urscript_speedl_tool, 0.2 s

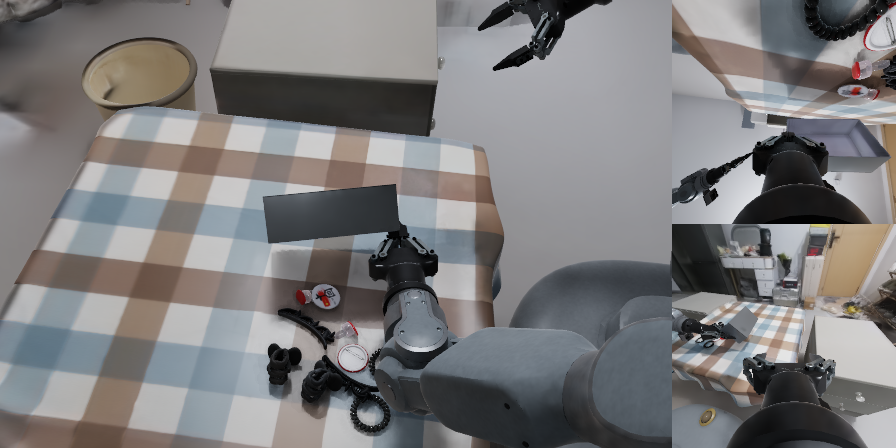R 236 646 875, -81 58 -8, -10 0 100, 101. L 88 760 617, -3 29 96, -100 7 -5, 2. Camera 851, 0 78 63, 100 0 0

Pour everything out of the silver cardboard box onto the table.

speedl(in_tool([0.000, 0.000, 0.000, 0.00, 0.00, 0.00]), a=5) # right
rq_move(0) # right
speedl(in_tool([-0.001, -0.008, 0.001, 0.00, 0.00, 0.00]), a=5) # left
rq_move(255) # left
